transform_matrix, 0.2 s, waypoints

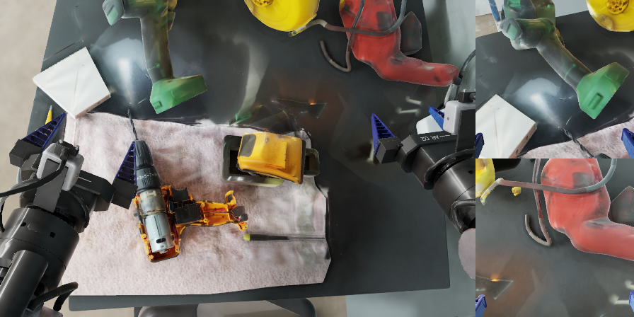R 343 -216 138, 81 13 -58, 13 -99 -4, 103. L 313 266 141, 86 -36 -35, -39 -92 -2, 103. Camera 146 203 874, 17 -19 -97, -4 -98 18
right matrix: 0.576 0.128 0.808 0.343 0.044 -0.991 0.126 -0.216 0.816 -0.037 -0.576 0.138; gripper: 0.103
left matrix: 0.316 -0.393 0.864 0.313 -0.160 -0.919 -0.360 0.266 0.935 -0.024 -0.353 0.141; gripper: 0.103

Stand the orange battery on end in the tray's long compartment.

left matrix: 0.048 -0.683 0.729 0.357 -0.133 -0.727 -0.673 0.155 0.990 -0.065 -0.126 0.152
